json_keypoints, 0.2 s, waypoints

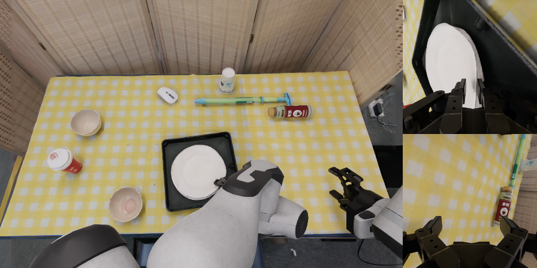R 398 -440 126, 66 27 -70, 65 26 72, 85. L 396 -80 43, 42 54 -73, -45 -57 -69, 18. Camera 234 -24 857, 41 2 -91, 2 -100 -1
{"right": {"points": [318.2, -472.6, 209.2, 363.8, -453.3, 87.9, 431.7, -426.1, 163.2]}, "left": {"points": [345.8, -144.8, 130.8, 387.9, -90.6, 30.5, 404.8, -68.9, 56.5]}}

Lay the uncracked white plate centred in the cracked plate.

{"right": {"points": [318.0, -472.6, 209.1, 363.7, -453.3, 87.8, 431.5, -426.0, 163.1]}, "left": {"points": [345.3, -143.3, 131.1, 387.5, -89.3, 30.7, 404.5, -67.4, 56.9]}}
